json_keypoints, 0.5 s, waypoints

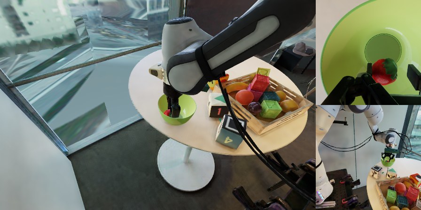R 631 156 42, -3 0 -100, -89 45 3, 58. Camera 321 435 509, 58 -39 -71, -56 -83 1
{"arm": {"points": [634.8, 156.4, 161.8, 665.9, 138.3, 40.9, 596.4, 173.6, 42.9]}}

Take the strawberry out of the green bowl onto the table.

{"arm": {"points": [637.6, 156.4, 142.4, 669.6, 139.6, 22.5, 606.3, 172.1, 22.2]}}
